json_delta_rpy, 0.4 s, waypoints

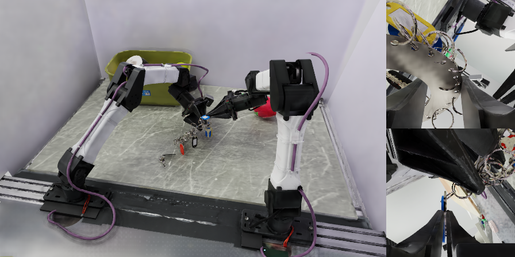R 306 -68 161, -10 93 -37, -23 -38 -90, 3. L 315 -42 107, -47 -77 -43, 4 -50 86, 32. Camera -452 -143 705, 77 14 -62, 17 -98 0

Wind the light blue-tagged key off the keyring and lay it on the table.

{"right": {"position": {"x": 1.2, "y": -0.3, "z": -6.0}, "rotation": {"roll": -1.2, "pitch": 0.1, "yaw": -0.3}, "grip": 0.00}, "left": {"position": {"x": 1.9, "y": 0.2, "z": -4.4}, "rotation": {"roll": -0.8, "pitch": 1.4, "yaw": 0.5}, "grip": 0.51}}
